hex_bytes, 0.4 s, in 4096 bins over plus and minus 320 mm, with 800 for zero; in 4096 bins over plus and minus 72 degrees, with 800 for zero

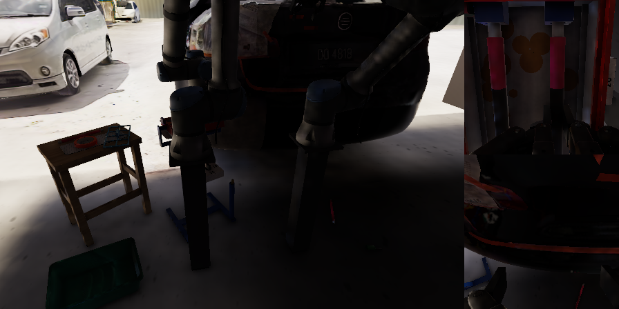R 321 65 1361, -8 87 48, 98 -1 19, 88. L -152 493 1187, 2 100 -1, 56 -2 -83, 13. Camera 1096, 0 49 87, 100 0 0

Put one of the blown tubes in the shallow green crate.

8008008008008008000007E28027FF800800800FFF
